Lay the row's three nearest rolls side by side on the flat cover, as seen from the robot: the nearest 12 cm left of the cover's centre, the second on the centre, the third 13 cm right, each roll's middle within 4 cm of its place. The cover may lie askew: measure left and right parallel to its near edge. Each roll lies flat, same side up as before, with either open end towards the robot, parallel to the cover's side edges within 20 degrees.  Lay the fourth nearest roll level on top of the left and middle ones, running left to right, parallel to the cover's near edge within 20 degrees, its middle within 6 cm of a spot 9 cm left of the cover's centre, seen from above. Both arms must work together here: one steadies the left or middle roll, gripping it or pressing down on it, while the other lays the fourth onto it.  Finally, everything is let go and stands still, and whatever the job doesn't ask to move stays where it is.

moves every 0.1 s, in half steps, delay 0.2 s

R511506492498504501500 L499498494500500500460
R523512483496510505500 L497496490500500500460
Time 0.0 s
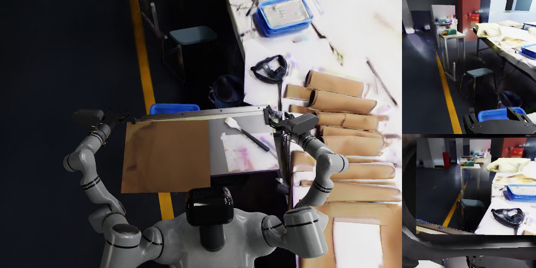C569 R571751364471559575593499536066e582737265 L407749372513558581599499485066e417731266

R543526463491520509500 L493492479498500501465
R556536449489528513500 L488488470498500501484
R567548431487536518500e489510426 L482484459494500501494
R569552421486540521500e484506417 L482484451490500503500
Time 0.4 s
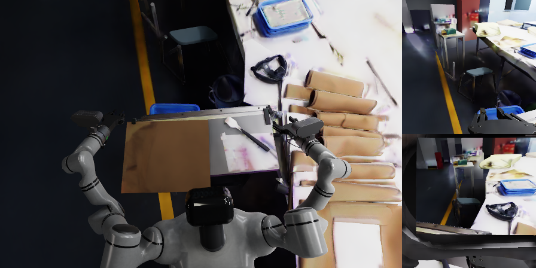C569 R577754360476561576596505527066e581737261 L407748369513558580599499485023e416731265

R567552413486544521463 L478478444487504505500
R557548416489544522463 L477480437482504505500
R544546419491542525475 L474478437479504507500
R539544422491542525493e456494428 L477480437477506508500
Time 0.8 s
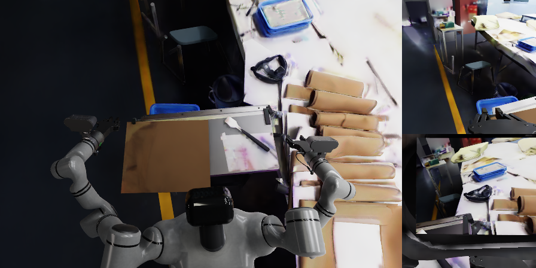C569 R591763345488565575598520498046e576739246 L404745359514565575599499483019e410728263

R529540427496542525500e453490427 L476478440475506509500
R528538426497544524500 L479480441473506508500
R519536430498544526500 L480480443473506508500
R517534436500544525500 L481482444475506509500
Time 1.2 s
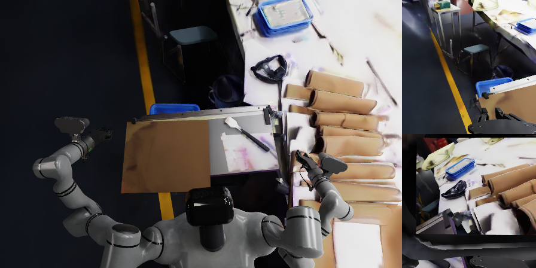C569 R598772330499567574588536468030e567738233 L400742346513577562598500480019e401719264

R517532439502544524500e467450411 L481482444475506509500e453434489
R516530441504544523500 L480484443473508508500e452428483
R514526447505544522500 L473484437474506510500
R512526455507544521500e465454448 L474484437475506509500
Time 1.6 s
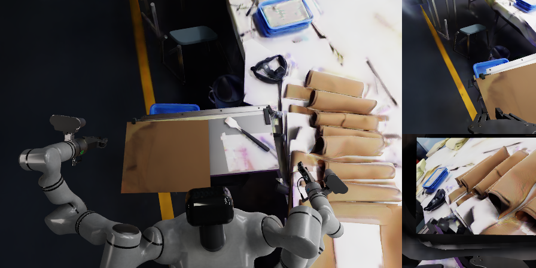C569 R600778318509567574565552445030e559731218 L397739334512588545597500475019e393707265

R512526459509544520500 L479486436476506506500
R515524460509542520500 L478488435478504505500e472444474
R514524467512544521500 L480490438482504505500e472450458
R512524473514544517500 L477490442487502505500
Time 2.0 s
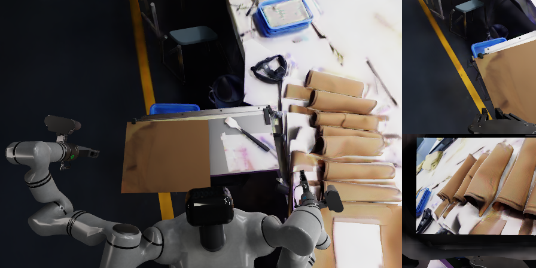C569 R602783310520565573537565433030e551723208 L393737321509595529595500470019e388697264

R514528479514538513500 L483492452493500504500
R517528481511532512500 L487494459495500503500e486476458
R512530489508522507500 L489496472e486472458
R506530494504512503500 L489496481
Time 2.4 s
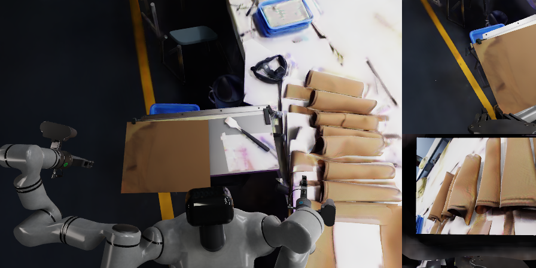C569 R604788306533561572507574434030e547718205 L390735311507598521595500469019e384691257

R502518499 L495498491
R501504502 Le496492489
Le498492492
hold
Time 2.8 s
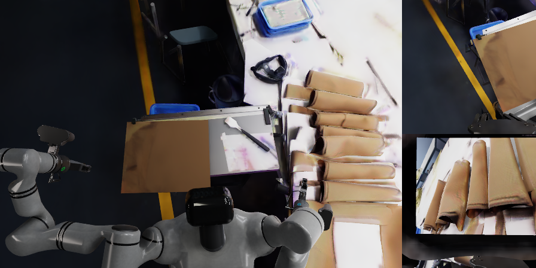C569 R605793305537560571500576435030e547719205 L389735308507598520595500469019e383688252

hold
hold
R514506501
R530510502
R562516505
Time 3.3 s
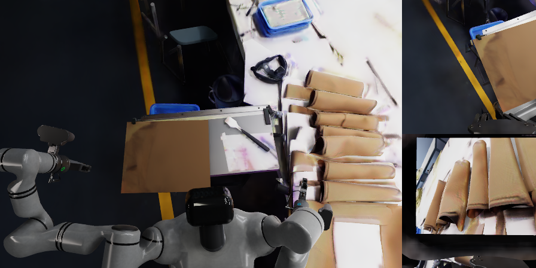C569 R605793305537560571500576435030e549719206 L389735308507598520595500469019e382687251

R584522509502500499500
R581514510e603500505
R566506512
R548500508500496496500
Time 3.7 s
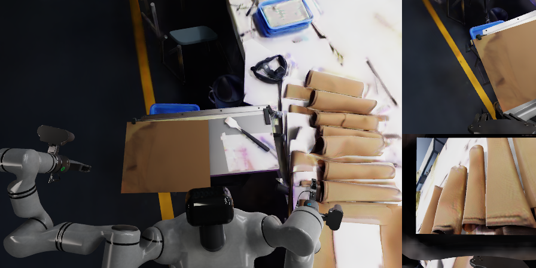C569 R618797305538560571498577436030e561721206 L389735307507598520595500469019e382687251

R534498504
R516500500499498498470
R505500502499498498470
R500500500500500500482
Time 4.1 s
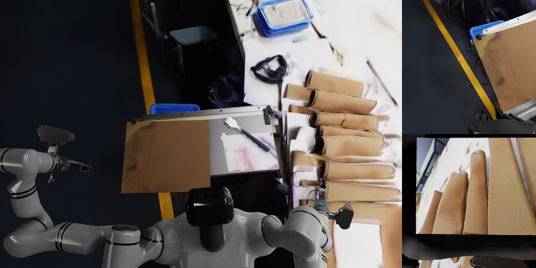C569 R627797306538559571500577436024e573720207 L389735307506598520595500469019e382687251

R500502496
R500502496
R501502497
R499488498
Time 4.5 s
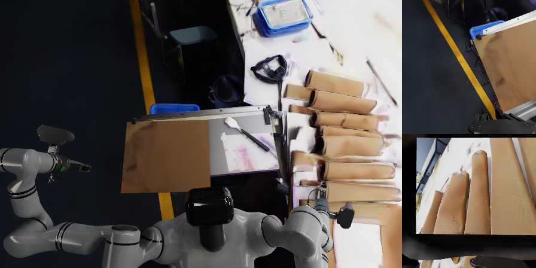C569 R627797307538559571500577436005e573719207 L389735307506598520595500469019e382687251

R499474498
R500440500
R503412501
R504396500
R501398497
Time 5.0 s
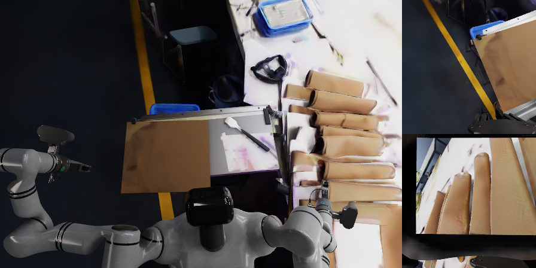C569 R627789306537560571499577436005e571718205 L389735307506598520595500469019e382687251

R502422499
R502450499
R502478499
R503488501
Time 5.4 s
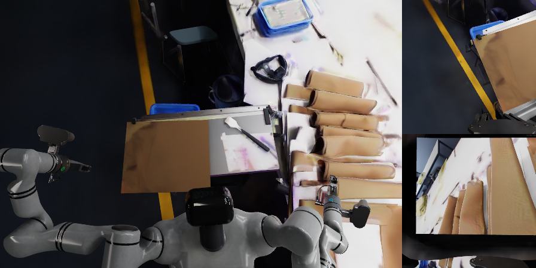C569 R627772306538559571499577436005e568715202 L389735307506598520595500469019e382687251

R503496501
R501494502
R501494502
R504494503
R503496501
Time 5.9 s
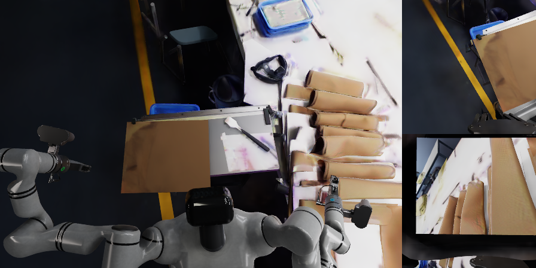C569 R627771306538560571499577436005e568714201 L389735307506598520595500469019e382687251

hold
hold
hold
R498484505500498500496
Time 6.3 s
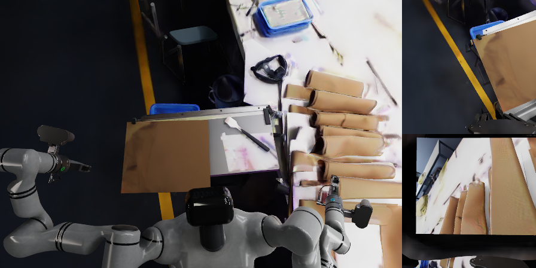C569 R627770306538559571500577436005e568714201 L389735307506598520595500469019e382687251

R496466509
R484450541499486498496
R468444570499476498496 Le495472473
R443448604501464497496 Le493464470
R426462618501458497496 L495498498
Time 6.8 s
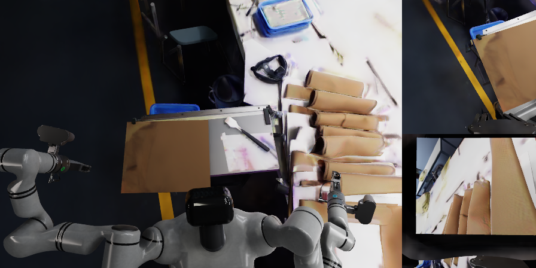C569 R625763311534559573503577436005e573713203 L389735308507598520595500469019e382686251

R409472621502458499496
R403478615501458497496e573536592 Le498474480
R393486604501460497496e556538597 Le496468477
R385486597502462499496 L496500497
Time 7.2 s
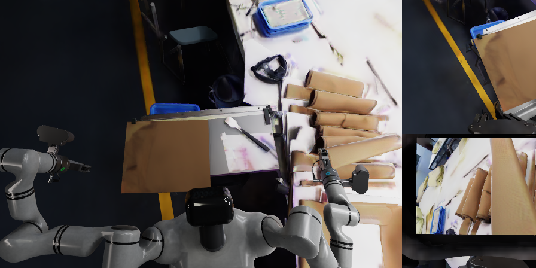C569 R610756333514559580521577440005e591716215 L389735308506598520595500469019e382683248

R378490585502462499496
R374490578502462499496
R366492564502462499496
R362490557502464499496e492530598 Le500480487
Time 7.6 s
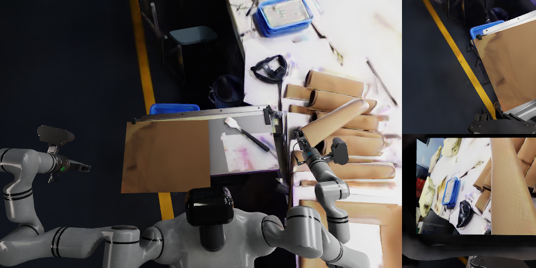C569 R583754353489559580538577449005e600723237 L389735307506598520595500469019e381680246

R358492544502464499496e478532594 Le500480487
R350494534503464501496
R350496521503466501496
R350494514502468499496
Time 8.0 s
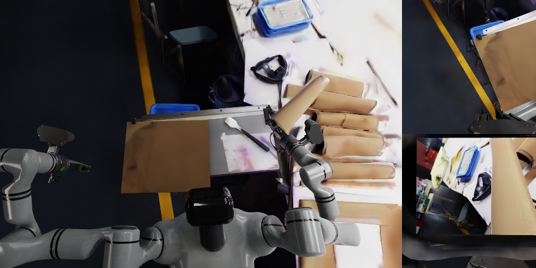C569 R558753361472558576549577460005e599727253 L389735308506598520595500469019e381678245

R347494499500466500496
R348494489503466501496
R352498479503468501496e436522549
R351498470501468502496e429522546
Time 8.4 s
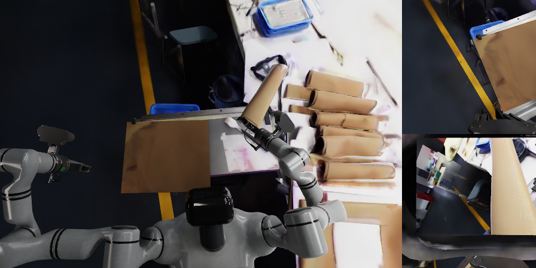C569 R528753363455558568558577473005e592730268 L389735307506598520595500469019e381677244

R351498456499468503496
R355500447501468502496
R362500439503468501496 Le501490493
R364500431501468502496 Le501490493
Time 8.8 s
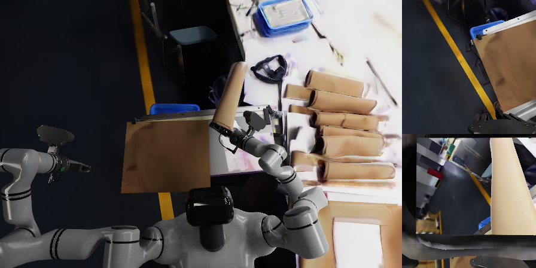C569 R499753355441557557562577487005e581734276 L389735307506598520595500469019e381677244

R370500421501470502496
R375504413500470500496e458494532
R382506405501470502496e464490531
R390506403504468500496
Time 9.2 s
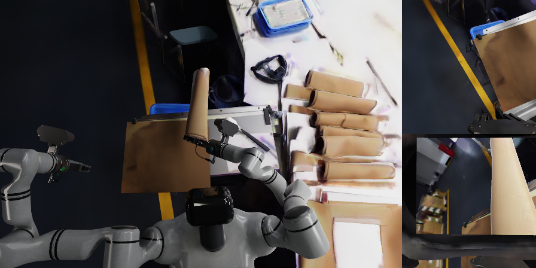C569 R473754340430557543563577501005e570735281 L389735307506598520595500469019e381676244

R399512394503470501496
R401514386501470502496
R413526383498472501495e462498505 L512500509
R421532384501472502496e468496508 L525498521
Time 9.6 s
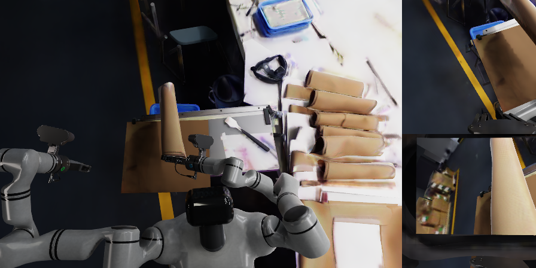C569 R451757320422557527562577516005e562734284 L389735308507598520595500469019e381676244

R445542412503478501495 L556494549
R461544437501486502495 L580494568502504499500
R481540469 L604492589506510499500
R491530487e504490520 L616494599506510499500
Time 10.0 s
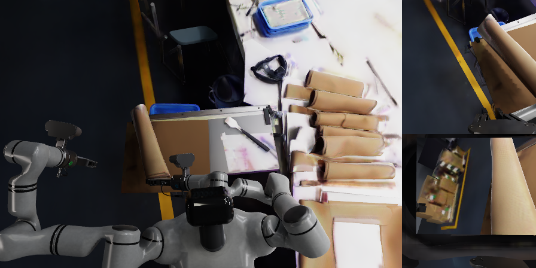C569 R438765299418556514558577526005e557734284 L396735313506598518596499471019e382675251

R497514499500500500514e508480535 L623498604508512498500
R502506504504498498512 L626502605510514497500
R502516504502498499519 L625512600509518495500
R501530502502500499511e506494511 L624520598511520494500
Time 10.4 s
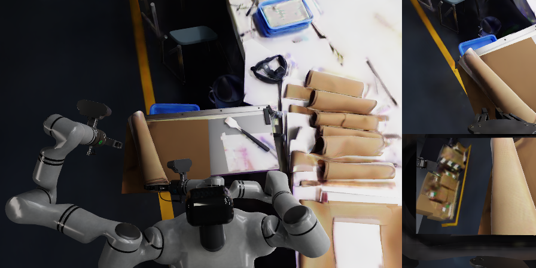C569 R436770296418556512557578527015e557733286 L420735334508597522594500465019e390677273

R502524504499502498507e504490516 L620536594512524493500
R502508504 L618548591514528492500
L602580574513528491500e553574539
R503504501 L589602563515528490500e545588519
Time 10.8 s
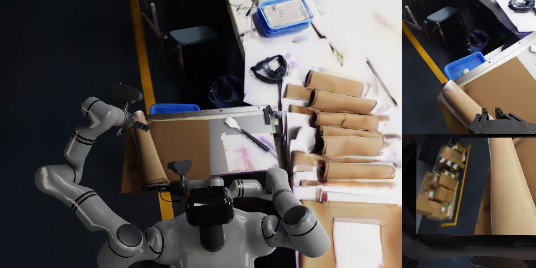C569 R436773296418556512557578526025e557732288 L440741351515595527588500453019e400682287

Re501488518 L559630536507516492500
Re501486522 L537640518503508496500
L518620504
L513594500
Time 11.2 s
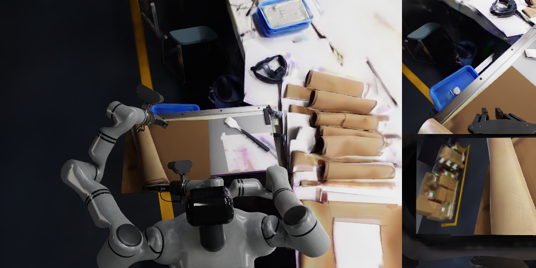C569 R436773296418556512557578526025e557731290 L454762363524591532580501439019e408697291

L507560501
L505540497
Re499488514 L503516501
Re500490513 L501506497
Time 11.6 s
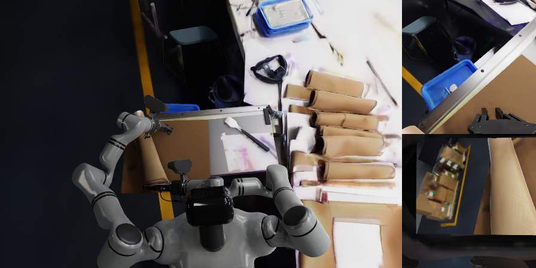C569 R436773296418556512557578527025e558730291 L456779364525591532579500439019e411706289

hold
hold
hold
hold
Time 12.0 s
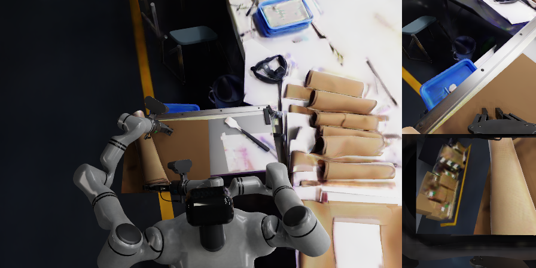C569 R436773296418556512557577527025e557729292 L456780363525591532579500439019e411707289

hold
L500504500
L500504500
hold
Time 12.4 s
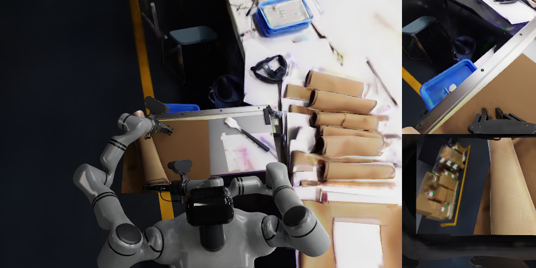C569 R436773296418556512557578527025e557729292 L456780363525591532579500439019e411707289

hold
L500514500
L500518500
L501512497
hold
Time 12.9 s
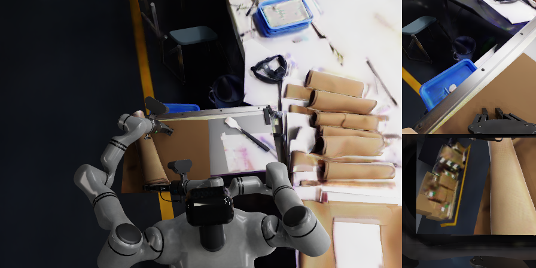C569 R436773296418556512557578527025e557729292 L456782364525591532579500439019e412707289

L502504499
L502504499
L502504499
hold
hold
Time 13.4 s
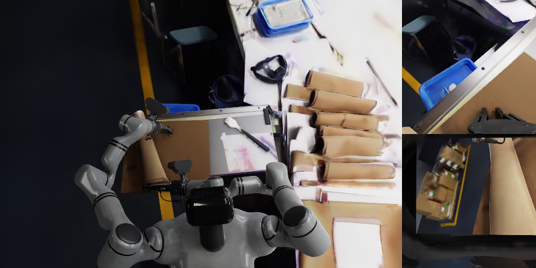C569 R436773296418556512557578527025e557729292 L456783364525591532579500439019e412708289

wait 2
L500504500
hold
L500502500
R509496491500494500500 L500498500
R517494481503488501500 L500496500
R525488475503484501500 L500496500
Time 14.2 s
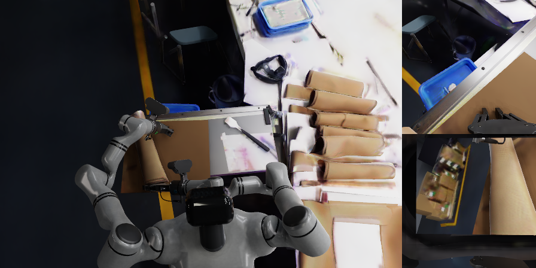C569 R436773296418556511557578527025e558729293 L456783364525591532579500439019e412708289

R531488474500484500500
R536482491499490498500 L500498500
R541480507 L500500500
R543480520499500498474
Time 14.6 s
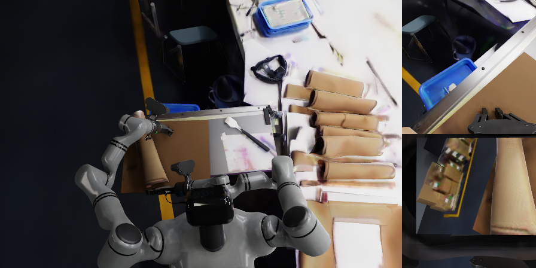C569 R441771291417556504554578533025e563724297 L456783364525591532579500439019e412708289

R545486523497502499474 L500502500
R543490529497502499485
R540492528496500497500
R551496543495500496500 L500504500
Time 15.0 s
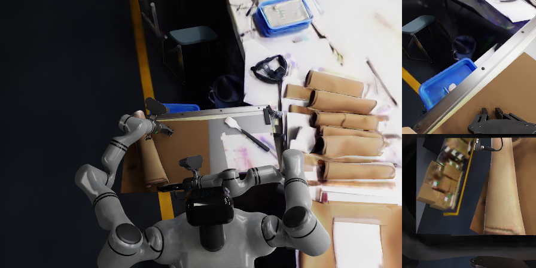C569 R449768294418557502554578532000e571718302 L456783364525591532579500439019e412708289

R559500554493500495500 L500504500
R565520581492504493500
R562534596491504491500e461330567
R518546586494504494500
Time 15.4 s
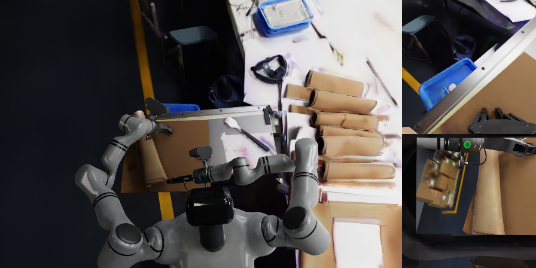C569 R460768302419559499556578529000e577705308 L456783364525591532579500439019e412708289

R467540577 L500502500
R438526511 L500500500
R441518475502492499500
R441502466
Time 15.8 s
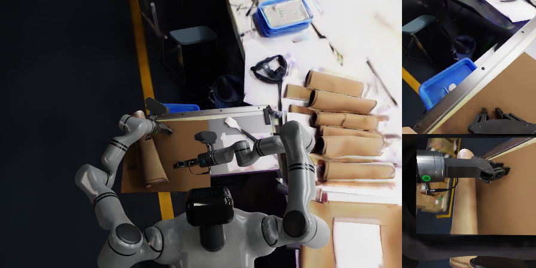C569 R462778318421562500560576524000e566689316 L456783364525591532579500439019e412708289

R447502470
R450502468
R452502467 L500500500
R452502467 L500500500
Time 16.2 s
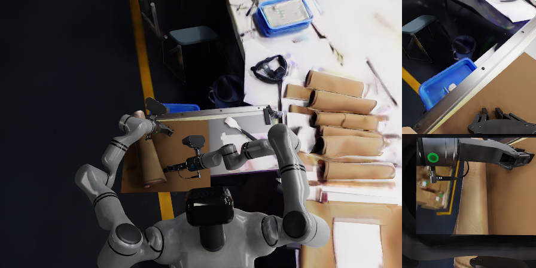C569 R451779314421562498560576525000e558693316 L456783364525591532579500439019e412708289

R451504470 L500498500
R456502474
R461500478
R478500485 L500500500
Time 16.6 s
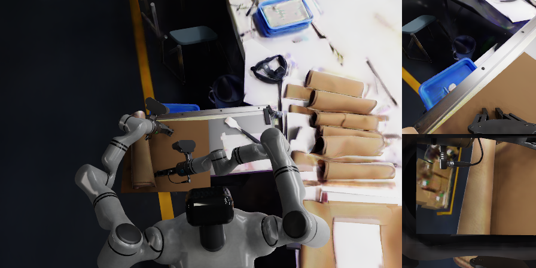C569 R442779309422562498560576525000e553698314 L456783364525591532579500439019e412708289

R490500490
R497502495e494494501
R498500496 L500502500
hold
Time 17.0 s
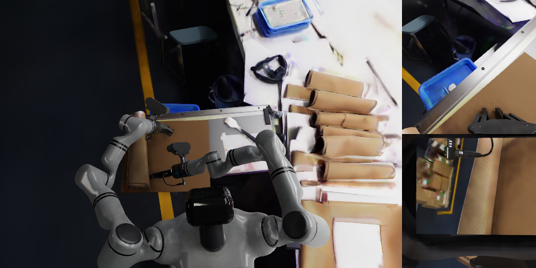C569 R438779307422562498560576524000e549700313 L456783364525591532579500439019e412708289

hold
L500504500
L500504500
R504486500 L499490498
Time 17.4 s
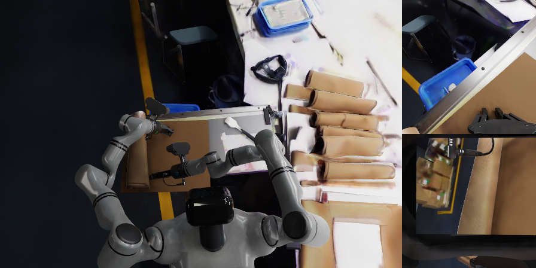C569 R438779307421562498560576525000e549699313 L456783364525591532579500439019e412708289

R509474500 L499474498
R517456511500502500500 L493442495
R527448520500504500500 L488414495500498500500
R548440551500514500500 L472398486498492501500
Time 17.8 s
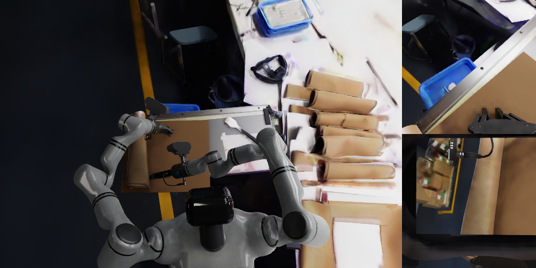C569 R439775306421562497559576525000e551696314 L456780362525592531579499439019e411706289

R570440573500522500500e590478506 L459394475497490504500
R593462599500530500528e608498493 L440400462496488505500
R605482604497534499528 L433410452494488506500
R615498606499536498521 L421426443492486507500
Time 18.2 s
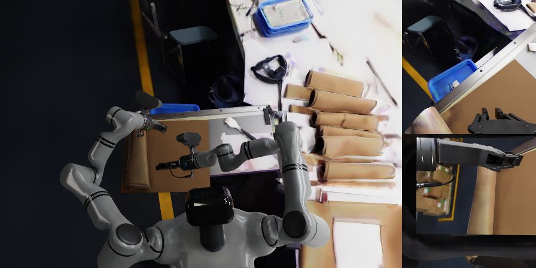C569 R449763316421561505561577519003e564691316 L450760358523593530582498443019e405697288

R614500600500536500505 L416434439492484507500
R622510590499536498500 L410446435492484507500e458472457
R626510584499536498500 L408454432491484505500e460478451
R630512575500538500500e588536431 L405468427491484505500
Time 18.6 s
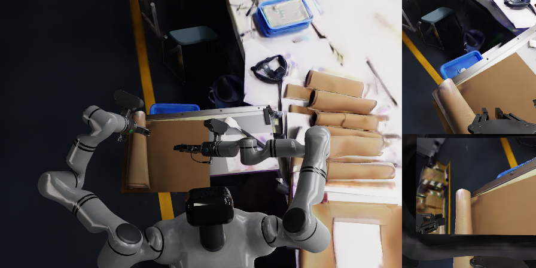C569 R471762336424561523563577503027e584693310 L436746346516595527588499452019e396688282

R633516568498538501500e583542423 L405472427493486504500
R639526554496540500500 L404478425493488504500
R641522549496540500500 L403482423493488504500
R643520536498540501500 L402488421494490506500
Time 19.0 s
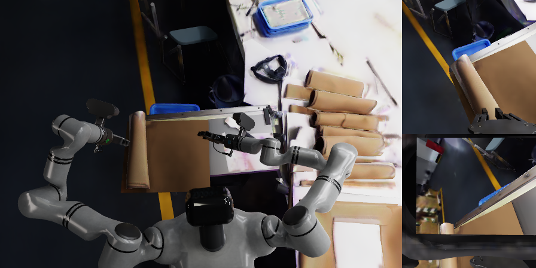C569 R496764351432561542562578487027e600698297 L418739332512597523592498461019e388684270

R644520530498540501500 L402492421496492505500
R646524516497540499500 L410496426496494502500
R645522512497540499500e531528394 L416500430496494500500
R645524498498542501500e522532386 L440502449
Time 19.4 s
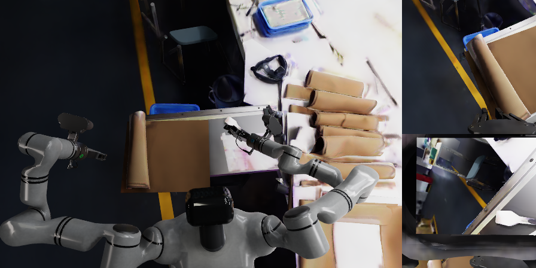C569 R524767358446561558555578469027e611702280 L399736317508597521594500465019e383681255

R643528486496544505500 L460502465
R639528474498542501500 L483500486
R637524471498542501500e488528386 L493500495
R634528457499544503500 L498498501e500488491
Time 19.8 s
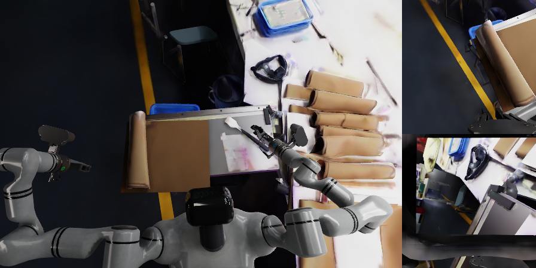C569 R553771359465561571543578455027e615706259 L388737308507598519595499467019e381680246

R631530449498546505500 Le500486491
R626532438497546504500
R621530434499546503500
R614538424499546503500
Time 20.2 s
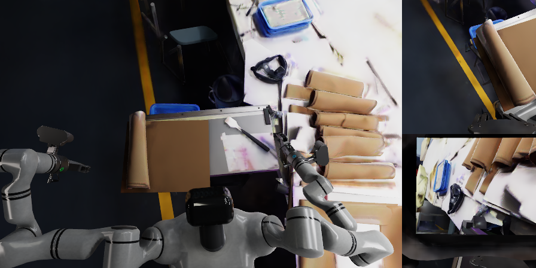C569 R581776350487561578527578444027e610711237 L387737308507598519595499468019e381679244

R608542418502548504500e403538410
R588550424502542504500e396542431
R567558431501536506500
R537552459500524504500
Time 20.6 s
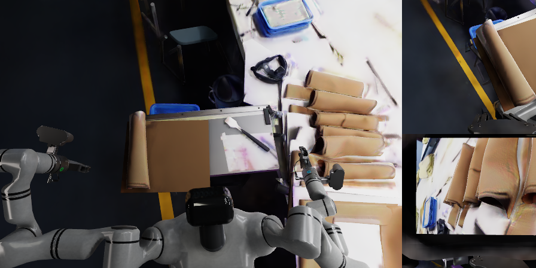C569 R604783336512560579509578439027e596717220 L387737308508598520595499467019e381678244

R516542480501512502500e458526498
R501520497
R500508500
hold
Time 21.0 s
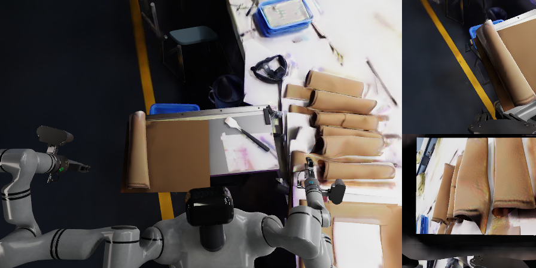C569 R611792328521561577499578438027e585722215 L387737308507598520595499467019e381678244

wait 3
R511506503
R524514507
R552522512
R574524519500498500500
